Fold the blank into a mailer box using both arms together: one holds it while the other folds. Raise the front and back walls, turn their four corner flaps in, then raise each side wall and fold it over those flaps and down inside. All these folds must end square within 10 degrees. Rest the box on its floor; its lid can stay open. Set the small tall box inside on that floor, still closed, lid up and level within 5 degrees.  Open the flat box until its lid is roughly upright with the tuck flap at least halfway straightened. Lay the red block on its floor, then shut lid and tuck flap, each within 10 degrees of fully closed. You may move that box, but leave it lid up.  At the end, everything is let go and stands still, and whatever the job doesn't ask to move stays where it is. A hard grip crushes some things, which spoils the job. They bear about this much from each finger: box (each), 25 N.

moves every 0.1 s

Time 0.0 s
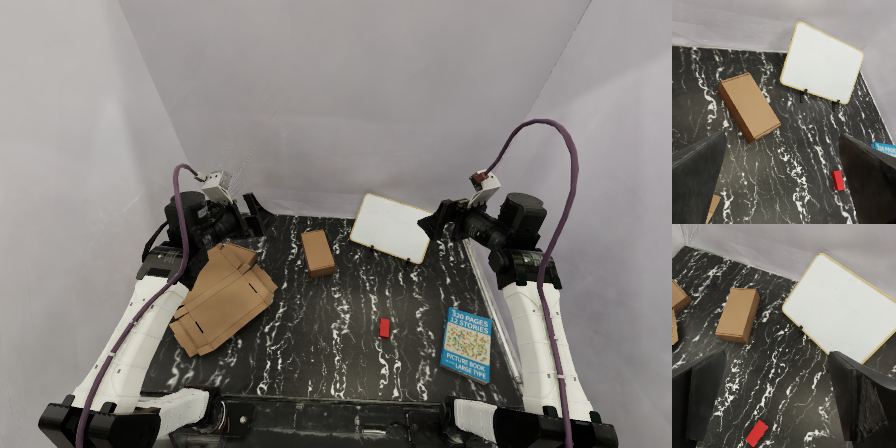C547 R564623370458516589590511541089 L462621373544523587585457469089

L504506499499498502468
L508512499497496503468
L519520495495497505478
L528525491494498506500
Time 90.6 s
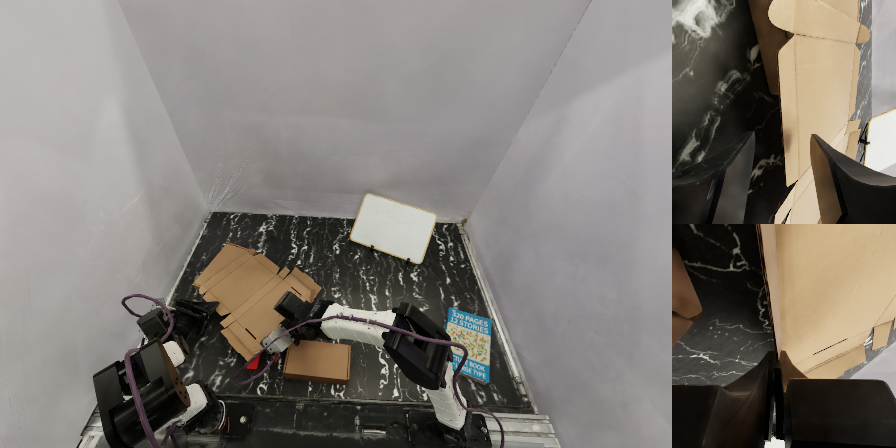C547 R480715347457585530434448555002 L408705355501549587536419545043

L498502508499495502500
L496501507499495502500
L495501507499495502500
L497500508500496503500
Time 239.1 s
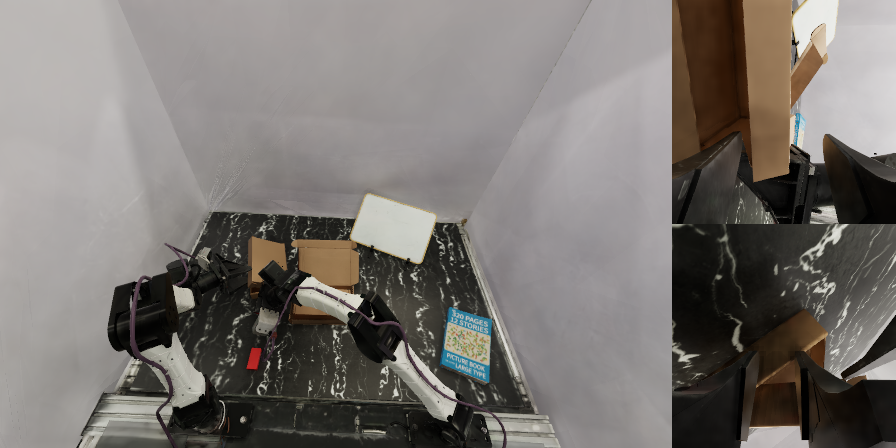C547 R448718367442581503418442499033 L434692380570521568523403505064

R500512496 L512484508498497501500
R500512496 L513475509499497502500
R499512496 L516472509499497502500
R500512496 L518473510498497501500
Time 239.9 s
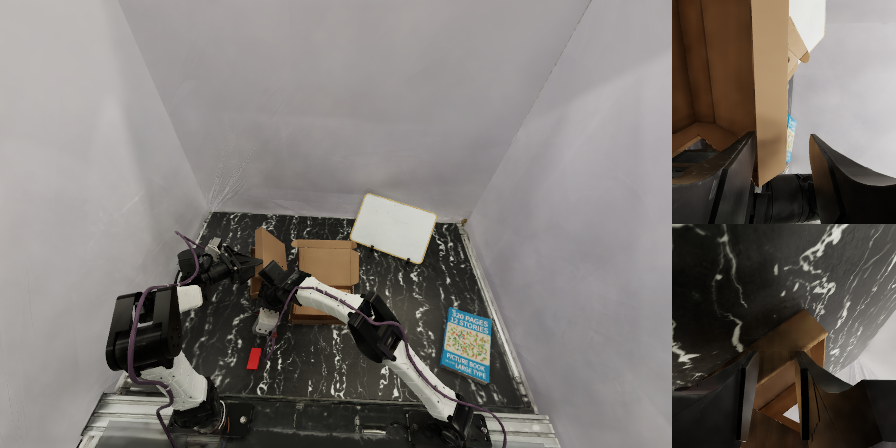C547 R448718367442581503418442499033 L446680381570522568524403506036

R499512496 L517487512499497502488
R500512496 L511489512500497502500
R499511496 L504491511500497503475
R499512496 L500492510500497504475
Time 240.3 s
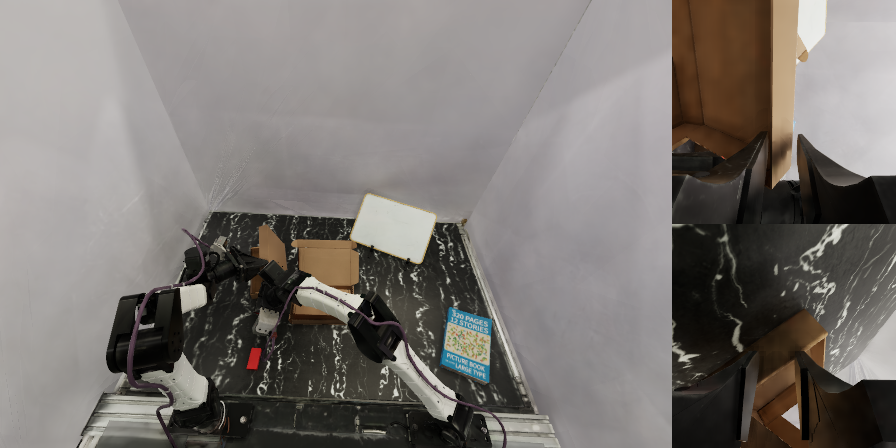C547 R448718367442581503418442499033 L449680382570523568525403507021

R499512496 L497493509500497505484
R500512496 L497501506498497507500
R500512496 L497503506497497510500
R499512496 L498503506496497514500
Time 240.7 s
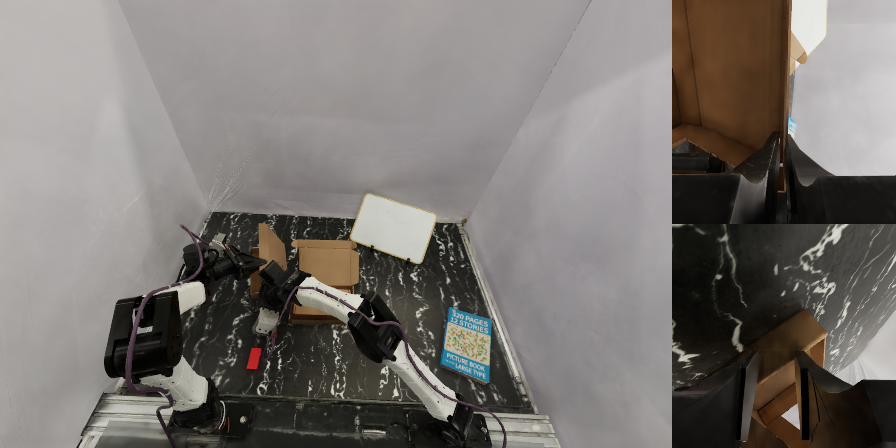C547 R448718367442581503418442499033 L449677382569525568528404507002

R500512496 L500502506495497519500
R500512496 L504500506495497522500
R500512496 L506499506495498525500
R499512496 L505500506495497526500
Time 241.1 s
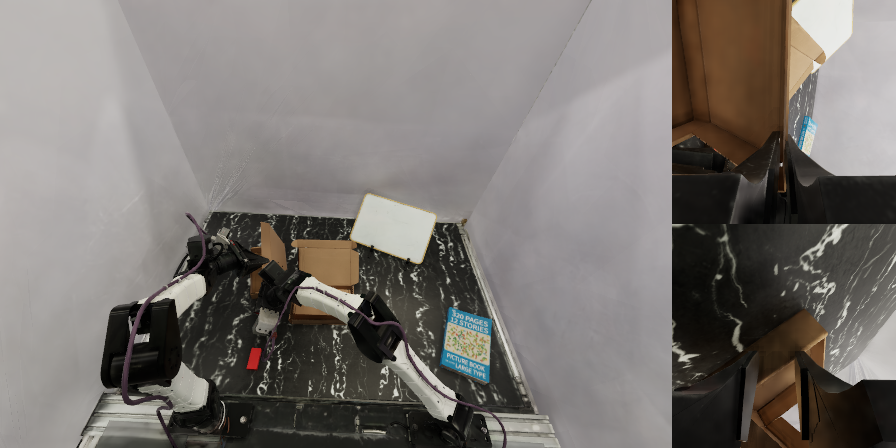C547 R448718367442581503418442499033 L452676383564538566543410510002

R499512496 L504501506495497527500
R500512496 L503501506495497528500
R500512496 L502501505495497529500
R499512496 L502501505495497529500
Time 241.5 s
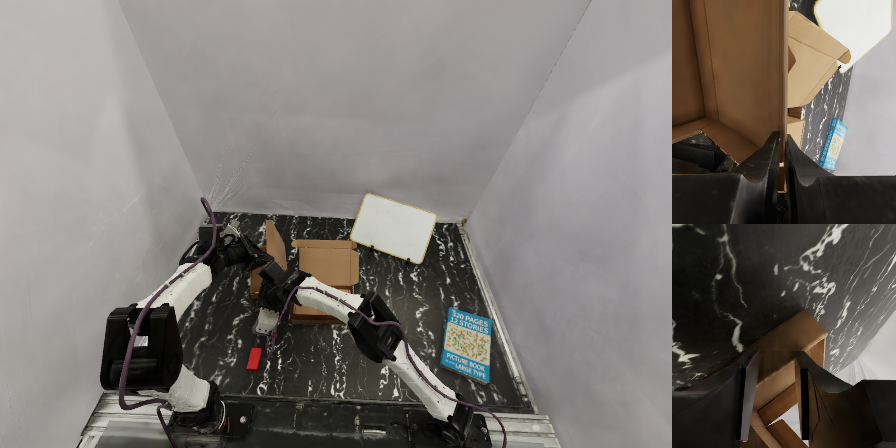C547 R448718367442581503418442499033 L457675384556553564560421512002

R499512496 L501501504495497529500
R499512496 L501501504495497530500
R499512496 L501502504495497530500
R500512496 L503502504495498529500
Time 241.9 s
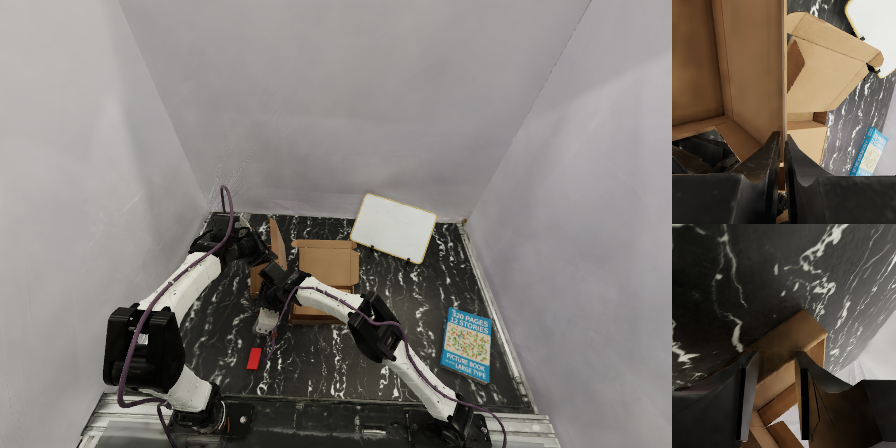C547 R448718367442581503418442498033 L461674385541566563577438514002

R500512496 L503503504495498527500
R499512496 L502503504496499524500
R499512496 L501503504497499522500
R500512496 L501503504497499519500
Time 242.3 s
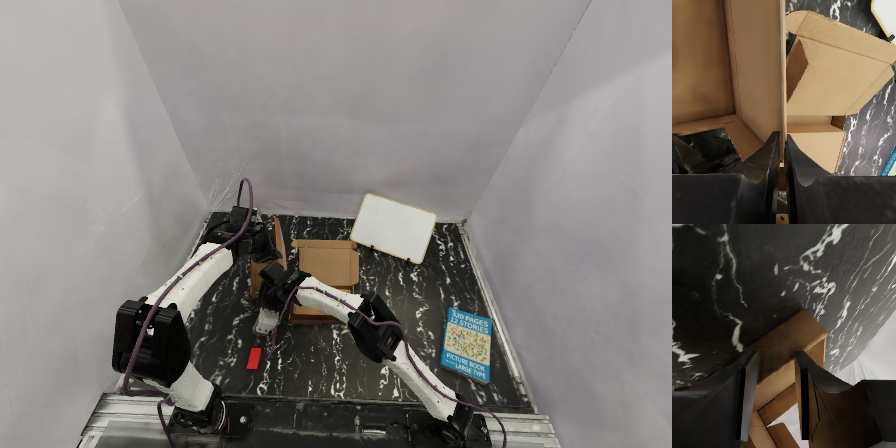C547 R448718367442581503418442498033 L465674386531573561586451516002

R500512496 L502502503498500517500
R499512496 L502502504498500516500
R499512496 L500502503499500513500
R500512496 L499502503499501512500
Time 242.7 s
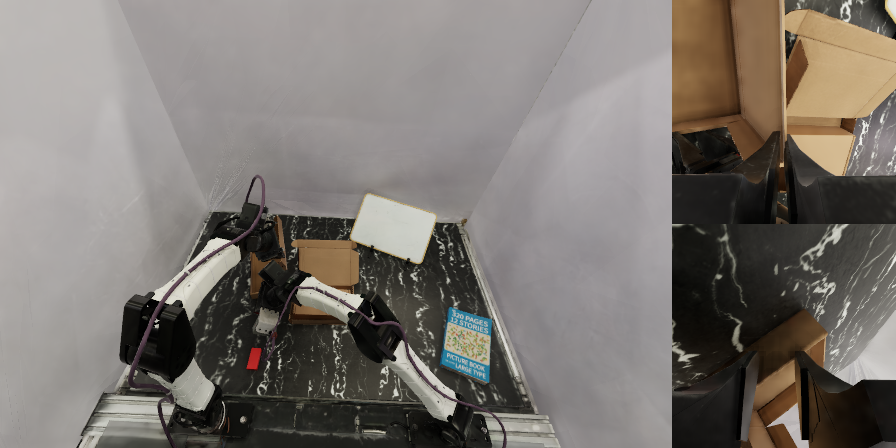C547 R448718367442581503418442498033 L467675386523577560590460516002

R500512496 L498502503499501510500
R500512496 L498502503499501509500
R499512496 L498502503500501508500
R499512496 L498502503500501508500
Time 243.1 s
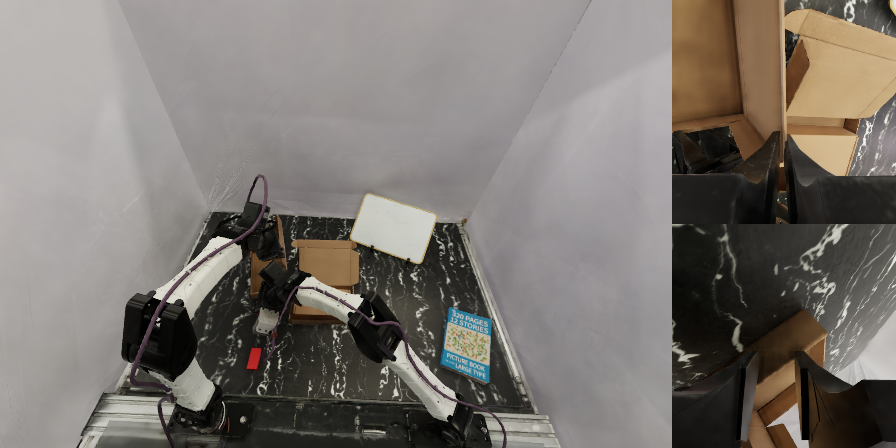C547 R448718367442581503418442498033 L467675386522577559591462516002

R500512496 L498502503500501507500
R500512496 L498502503500501507500
R500512496 L497502503500500506500
R500512496 L497502502500500505500
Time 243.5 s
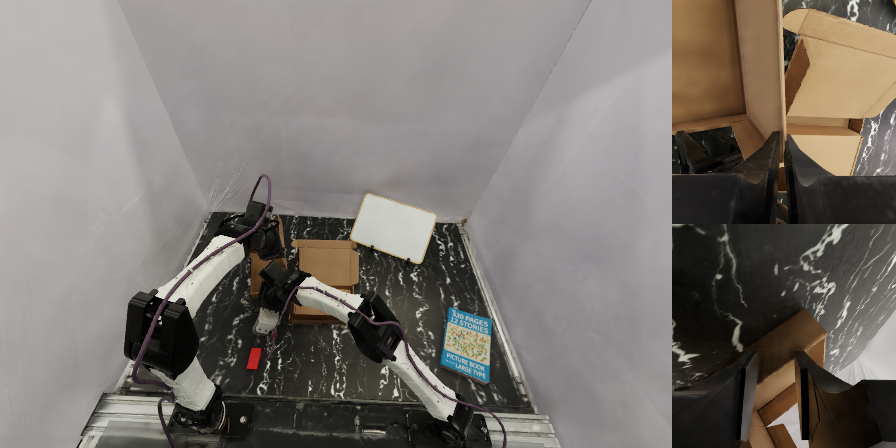C547 R448718367442581503418442498033 L468675386519578559593466515002

R499512496 L496502502500499503500
R499512496 L496502502
R500512496 L496502502
R500511496 L496502502
R500512496 L497502502
R499512496 L497502502
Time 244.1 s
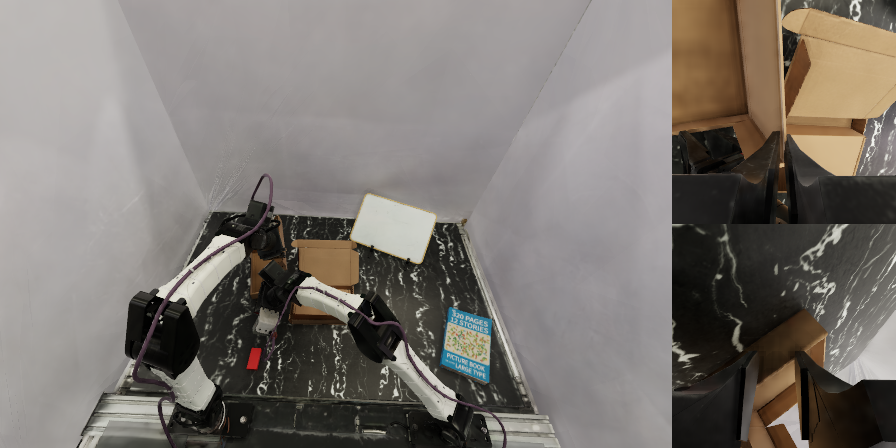C547 R448718367442581503418442498033 L468675386519579559593467514002

R500512496 L497502501500499501523
R501513495498500498500 L497503500500499501523
R501509495497500497500 L498497497499500500517
R502505495497500497500 L500487494
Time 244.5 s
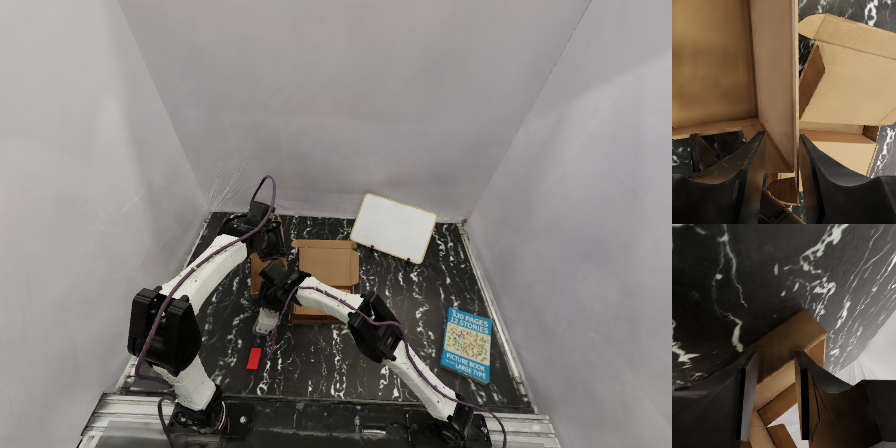C547 R448718367442581503418442498033 L466677387514580559595472516024

R502491495497500497500 L498473493500502496500
R502477495497500498500 L495461493500502495500
R504463494497501499500 L491457493501502495500
R503449493497502502500 L490462490501502494500
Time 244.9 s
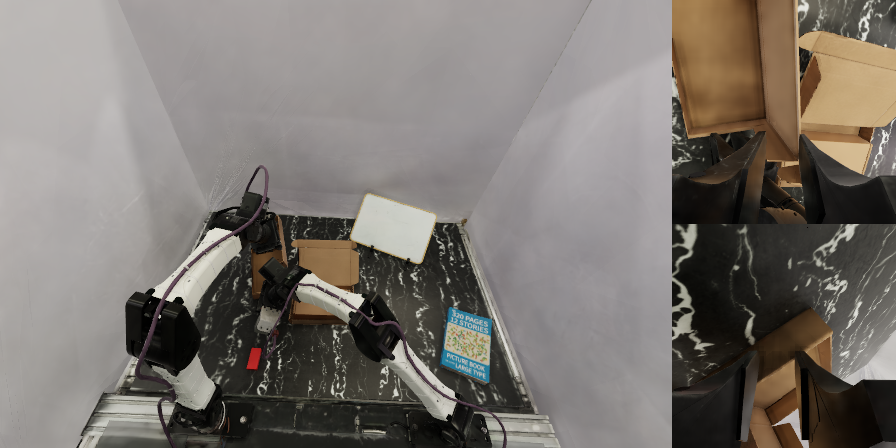C547 R451718367448585500415448502033 L462669389512578561595473516024

R497444493499502505500 L494475485499503494500
R495434491498505510474 L493481481498504494500
R494423491496508515474 L491480480500504493500
R487422494499506518482 L496478483501504493500
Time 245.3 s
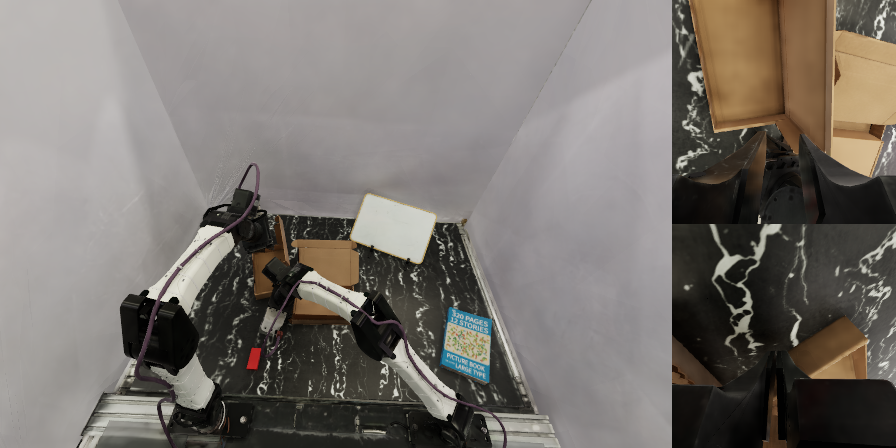C547 R459721363456590494410457512004 L457669388510581558595475518024

R475413500505503522500 L502478485502504492500
R465411502509499524500 L509482486502505492500
R462417500509497524500 L512485488501505492500
R462423499509496523500 L512485488501504492500
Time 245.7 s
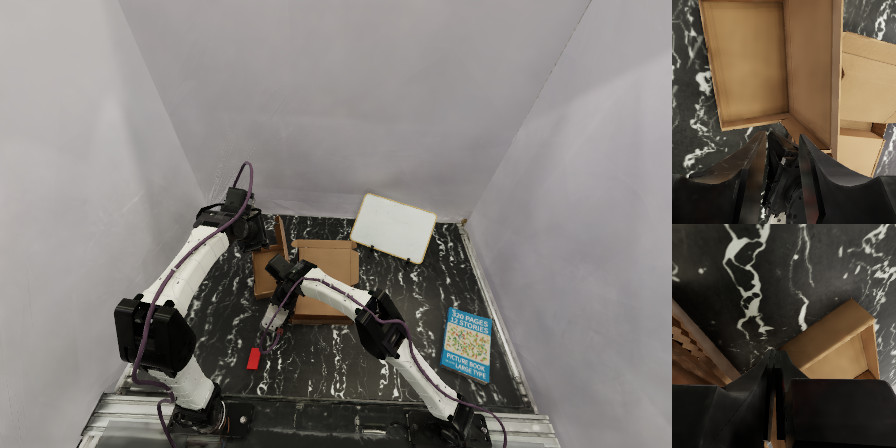C547 R463718363457590495411458520003 L454667387510580559595475518024

R462424498509495523500 L512485489501504492500
R463426500510496522500 L511486490502503493500
R467433503510496520500 L509490493501502494500
R479441501504503519500 L498496493500501496500
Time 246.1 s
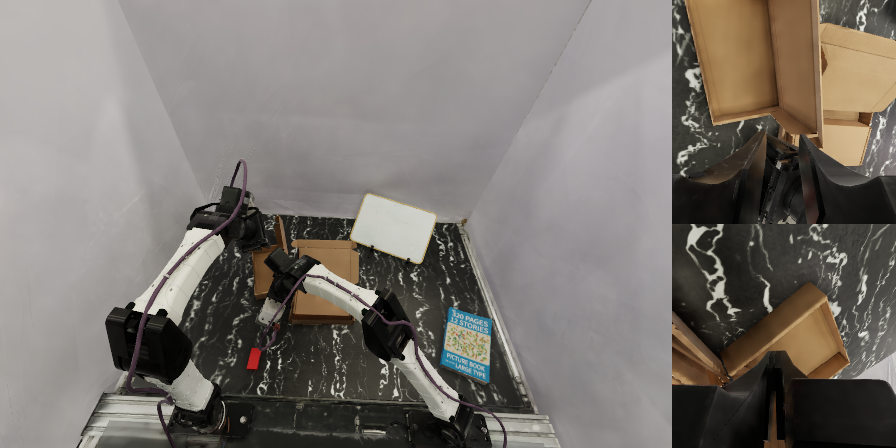C547 R459708364448586496415450518003 L456662384516578561594470514024

R491453497496509517500 L488503493
R503466495490514514500 L478505491
R511475495486517512500 L473506489
R513481498484519512500 L474505489
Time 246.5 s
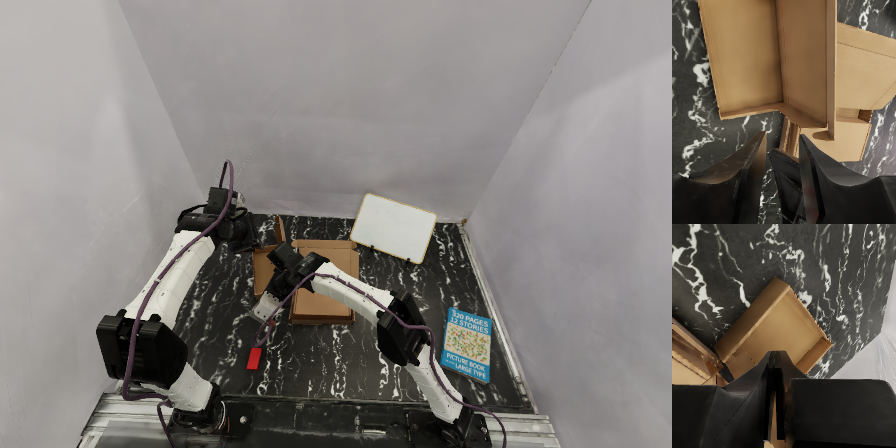C547 R459694358436577496426440531003 L450661382517578561593467516024

R515484501483520512500 L475505489
R517484508483521512500 L475506489498503502500
R519483515483521512500 L475507489498503502500
R521483519483521513500 L477510485497503503500
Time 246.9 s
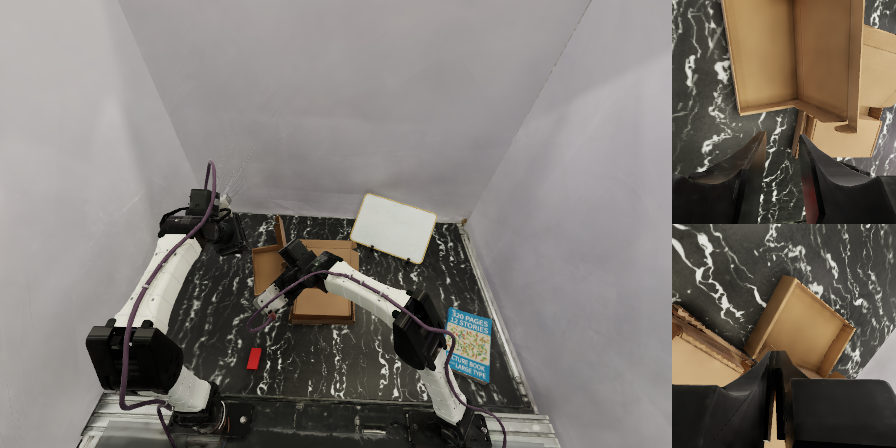C547 R465690356429570496440441554003 L442660379517577561593467516024

R521485519483521513500 L480512482497503503500
R520488517484520512500 L490520473495504505533
R517487517485519511500 L498525466494505506533
R512489515488515510500 L502525468494505506523
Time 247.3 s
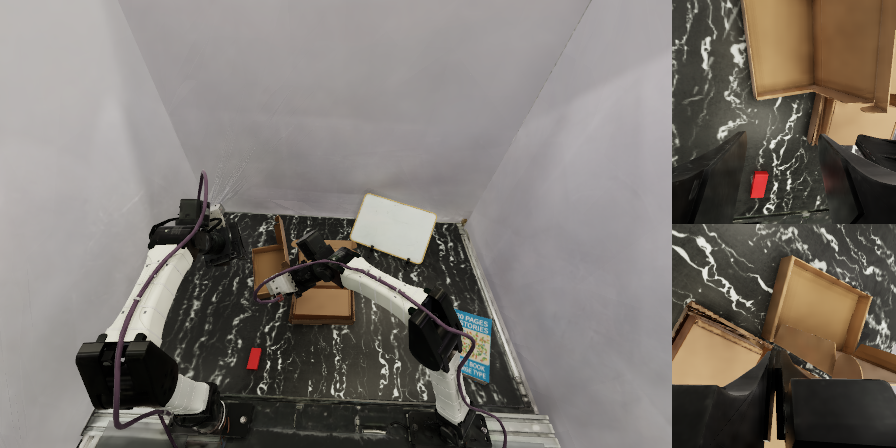C547 R472687358422563500457447573003 L438664371516580558594470515056

R511491514490513509500 L504526467494505507500
R512493514490513508500 L507527468493505508500
R513493514490513508500 L510532464492506509500
R510494514493510507500 L506526473493504509500
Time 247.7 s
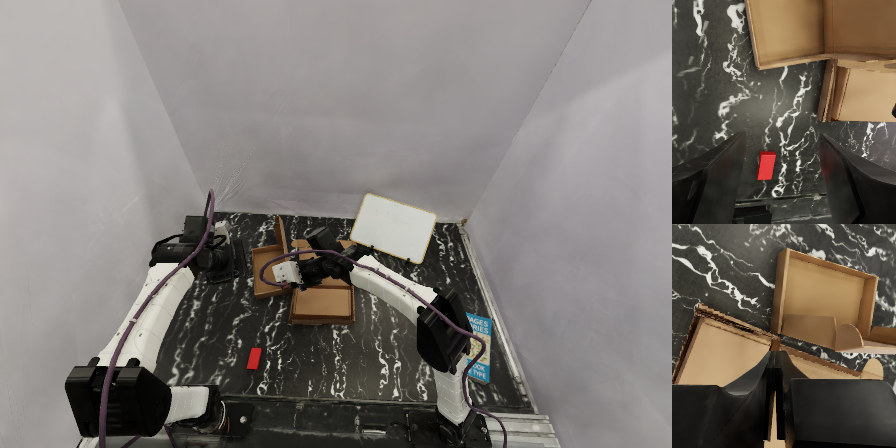C547 R476684358419558502470454584003 L442670360516583553596474511057

R509494515493511508500 L505526472493503509500
R509494516493511508500 L504527471493503510500
R510495516492512508500 L506532464492504510500
R508495516494510507500 L504527471493503509500
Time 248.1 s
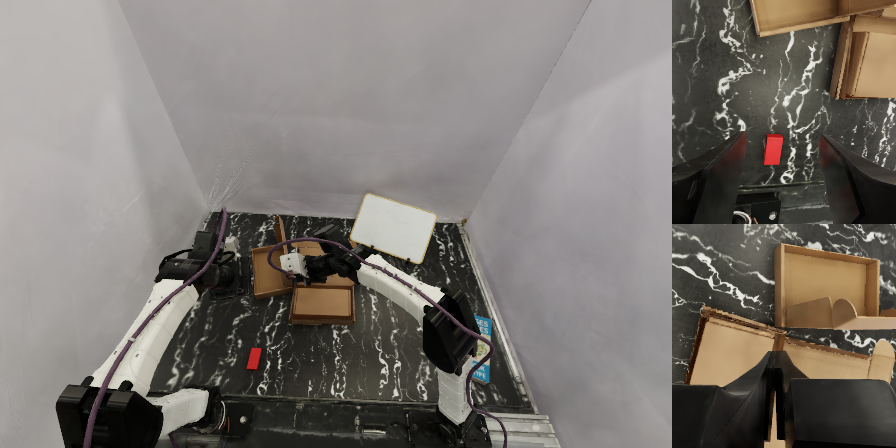C547 R480683360416554505480461590003 L445677350514586549598480507057

R504497519494511507500 L503526471493502509500
R501499520494511507500 L504527470493501509500
R500502522492513508500 L506532464491502510500
R500504520494511506500 L503526470493500508500
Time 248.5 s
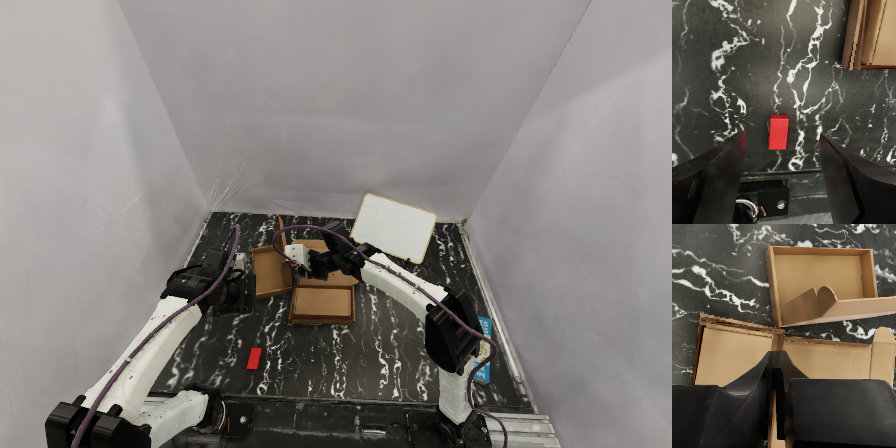C547 R480681362414550510491467594003 L448683340512589544599486501057

R498509523493511506500 L503526471493500508500
R495512525492512506500 L504528470493500509500
R493516528490513507500 L507533464492501509500
R494518526493511505500 L503526473494499508500
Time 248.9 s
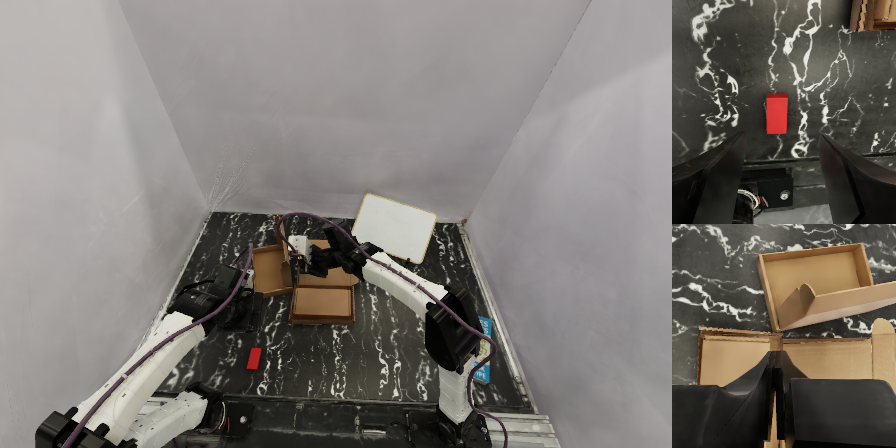C547 R479680364412546514502475597003 L452690330510591539599491496057

R493523529491512505500 L501527477495498508500
R493522530491513506500 L500528481496498508500
R492520532491513506500 L502533480495500508500
R494517529494511505500 L500524488497499506500
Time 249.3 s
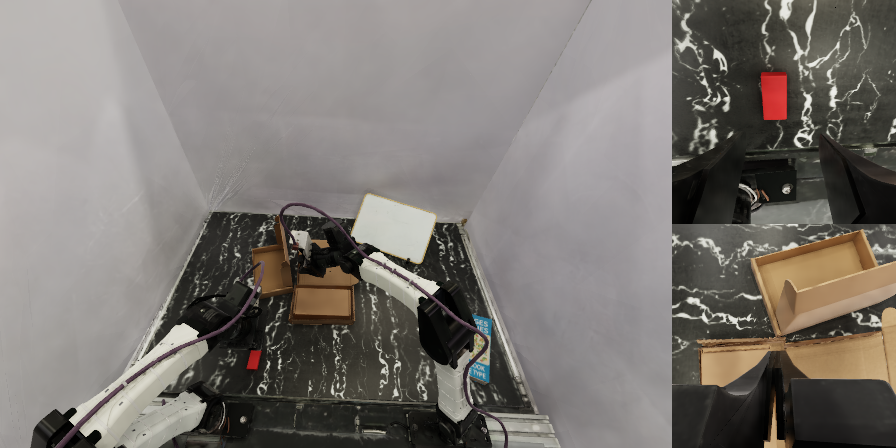C547 R478684367412544517512486598003 L454698322507594534600495493057

R494515529495510505500 L497521497499497505500
R494512528497510505500 L496519501501497505500
R493511529497510505500 L496522501501497505500
R494512529498509504500 L496521500500498505500
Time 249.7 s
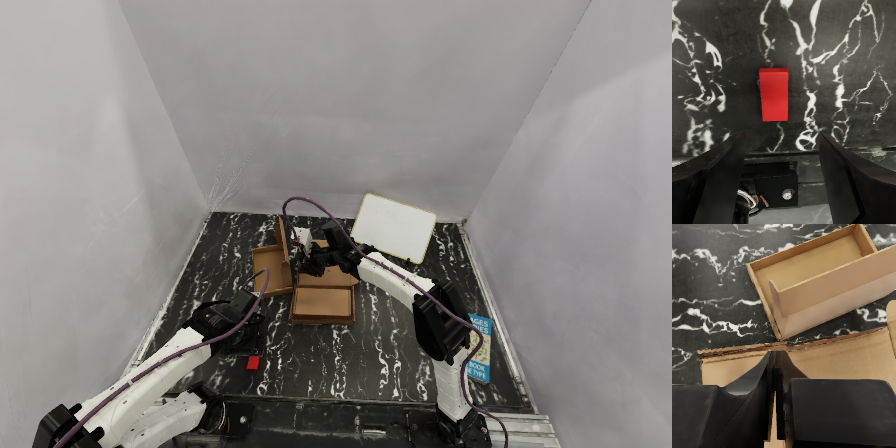C547 R476686369412542520519494598003 L454703320506594533600496493057

R495512529499509503500 L496517502501498504500
R497511528500508503500 L496514503501498504500
R497511527500508503500 L496514502500498504500
R497512528500508503500 L495515501500498505500
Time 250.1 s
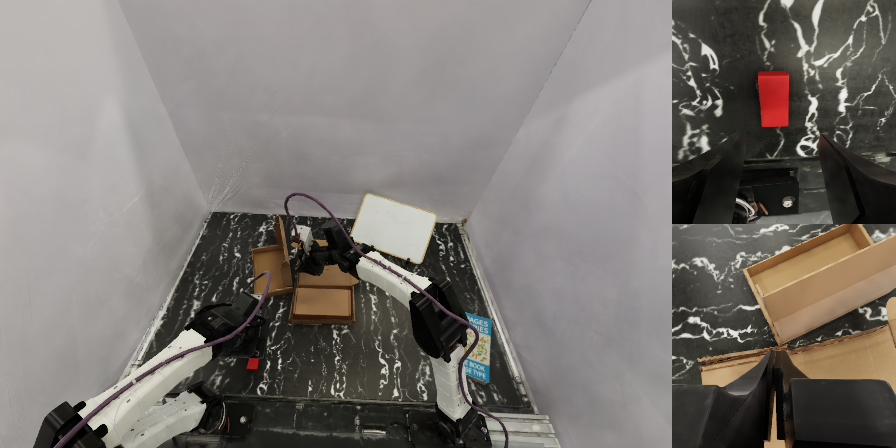C547 R475686371411541521523499597003 L454705320506594533600496493057

R497513529500508502500 L495516501500498505500
R497513528501508502500 L495515500499498505500
R498512526502507501500 L495511501500498505500
R499510524503506501500 L495509502500498504500
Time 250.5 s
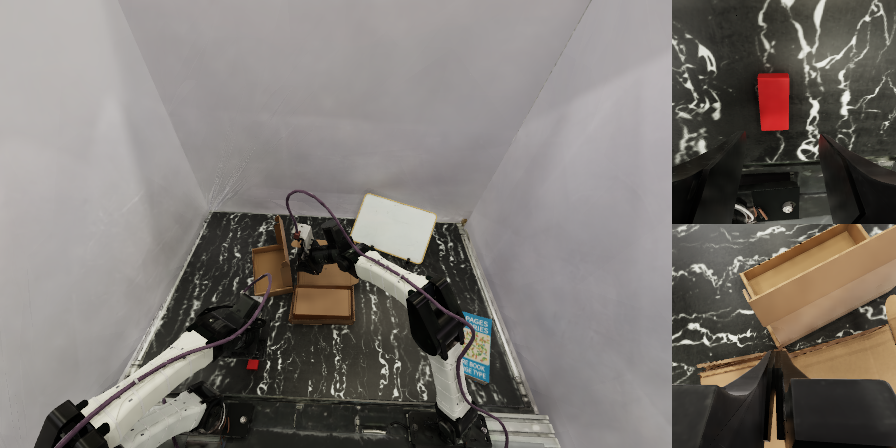C547 R475687372411541522525502597003 L454707320506594534600496493057

R500509523504505501500 L495508502500498504500
R500510523505505500500 L494509501499498505500
R500510523505505500500 L494508500499498505500
R501510520504505500500 L495506500500498504500
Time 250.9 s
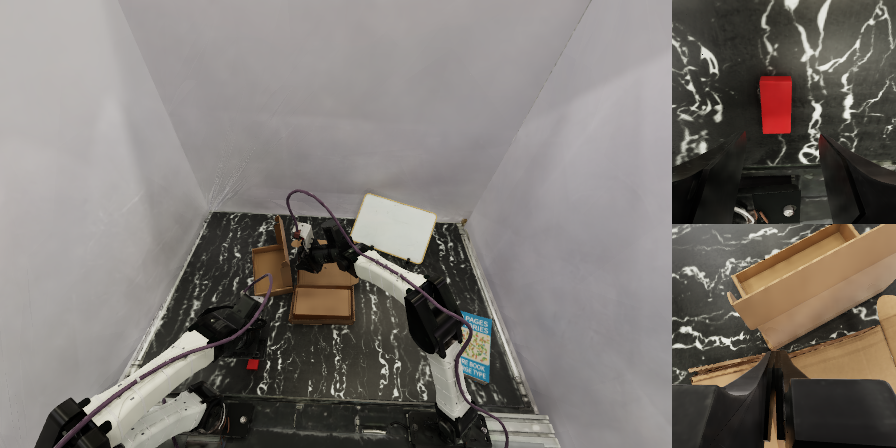C547 R475689375412540525528501596003 L453708320504594534600498494057

R501506514503503500500 L496504500500499503500
R500500508503502500500 L498502501
R498496503
R498496500
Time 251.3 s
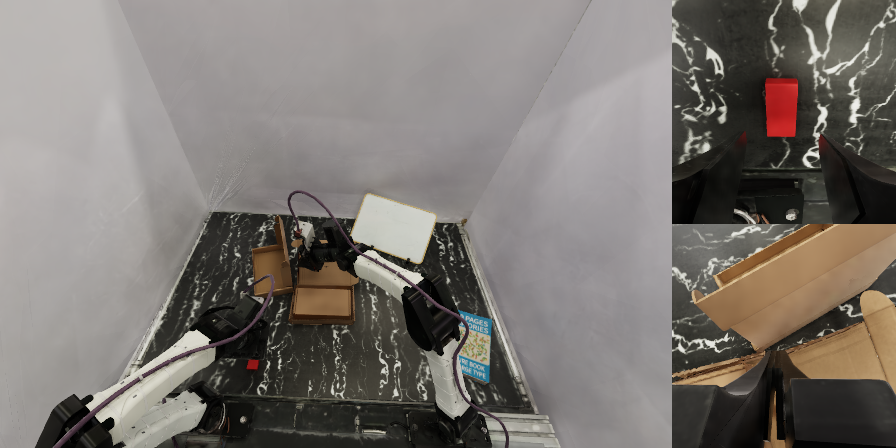C547 R475690378413540529531499595003 L452709320502594534600500495057

R498498498
R499500497
R499500496
R499500497
R499500497
R500500498
R501500498
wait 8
L501504501
L503507503501501499500
L502514503
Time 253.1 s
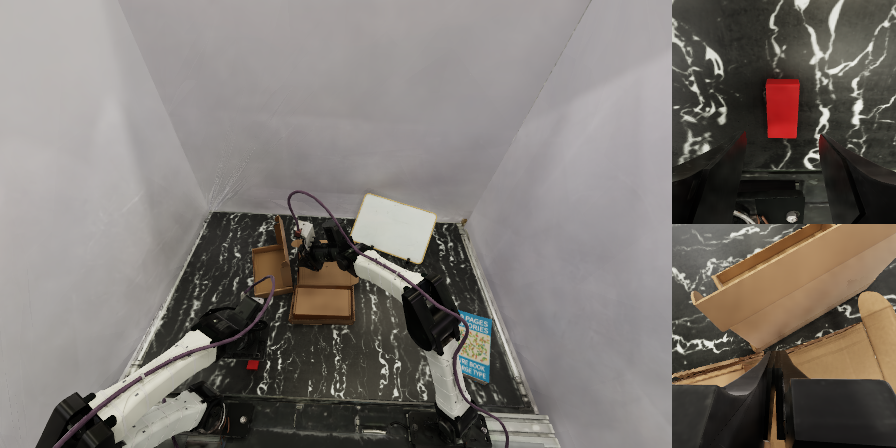C547 R475690378413540529531498595003 L452710320501594534600500495057

L502516504502502499500
L502515504502502499500
L503510505502502498500
L503507506502502498500
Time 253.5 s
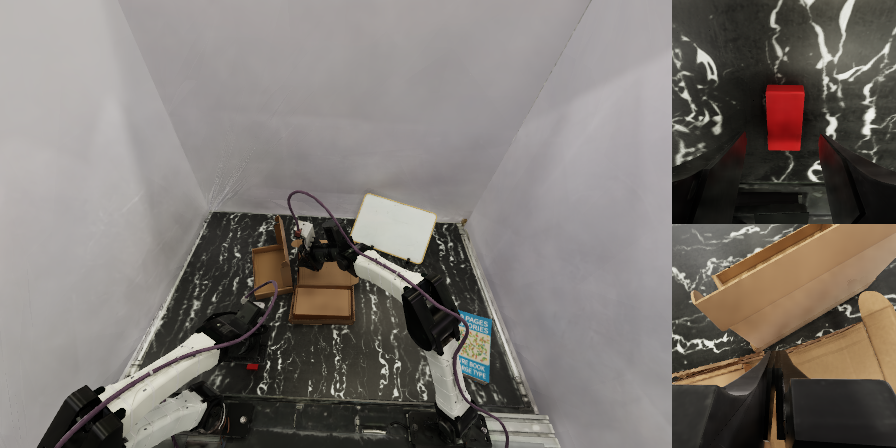C547 R475690378413540529531499595003 L452716319501594533600501495057

L503507505502502499500
L502508503
L501508502
L502505503
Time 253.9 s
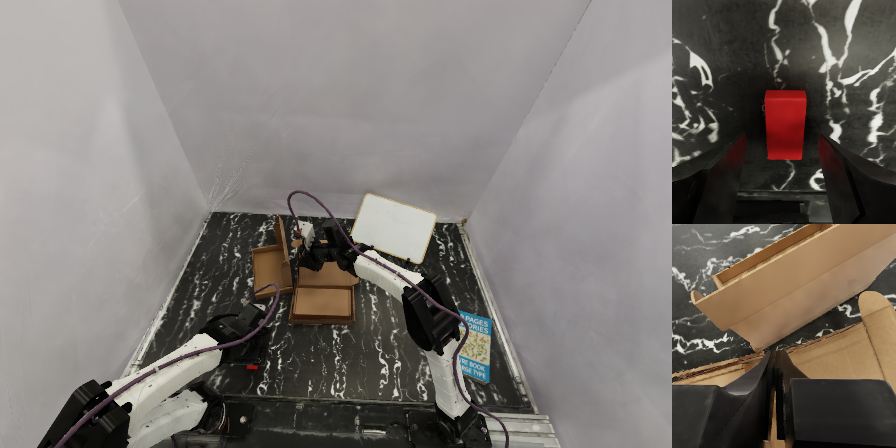C547 R475690378413540529531499595003 L451719319501595533600501494057

L502504503
L502502504501502499500
L502502503
L502501503
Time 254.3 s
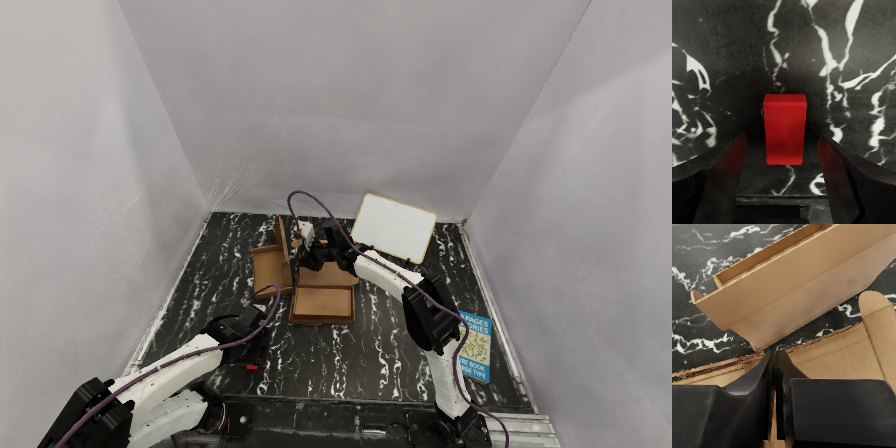C547 R475690378413540529531499595003 L452720319501594533600501494057

L502500502
L501500502
L501499502500501499461
L501499501500501499460
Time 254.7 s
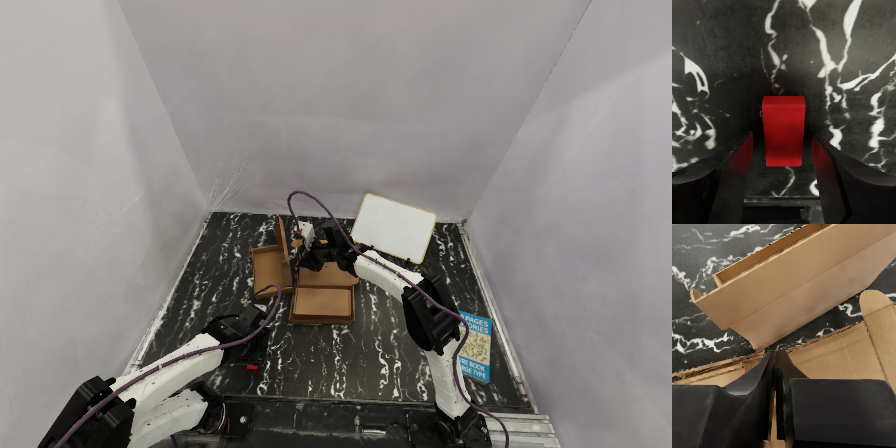C547 R475690378413540529531499595003 L452720320502594533600501493037

L501499501500501499472
L501499501500500500490
L500499501501500500490
L500499501501499500490
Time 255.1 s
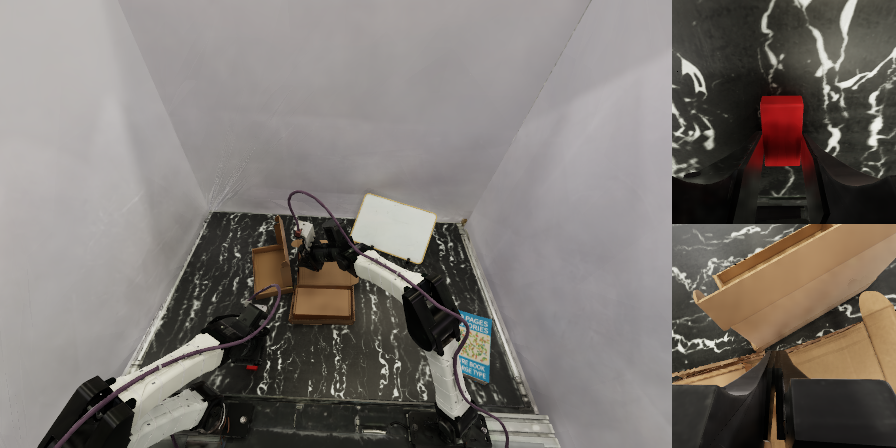C547 R475690378413540529531499595003 L452720319502594533600500492028

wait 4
L498493499499499501490
L496486497498500502490
L498471504499498501490
L500456512501496500490
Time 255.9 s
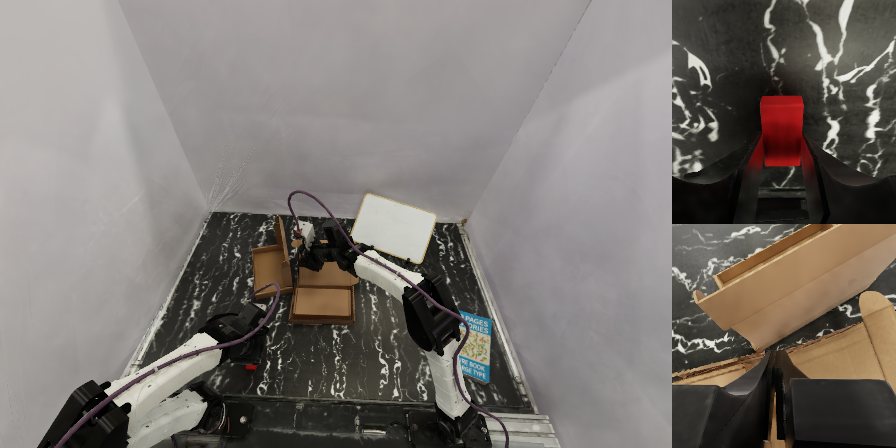C547 R475690378413540528530499595003 L452716320502594533600500493028

L501456525501491500490
L498464531500487500490
L496479525497486501490
L495489528496484502490
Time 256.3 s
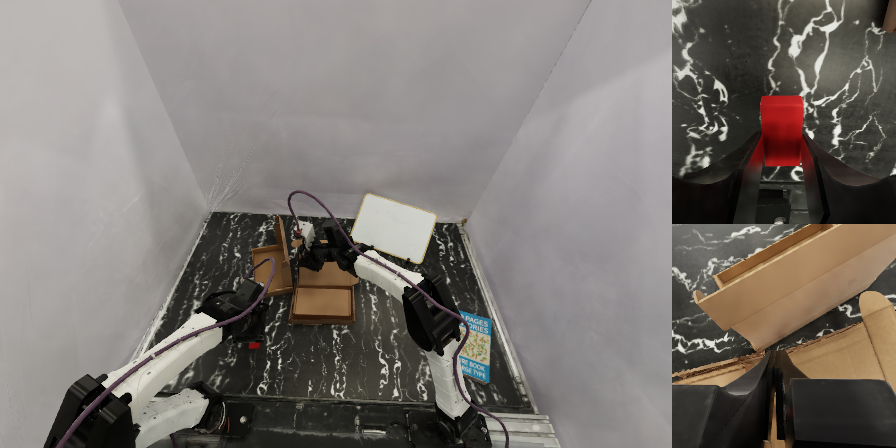C547 R475690378413540528530499595003 L454705330501593536600498501028

L496491532497483502490
L497487538499483502490
L495488543500484501490
L494490544500486501490
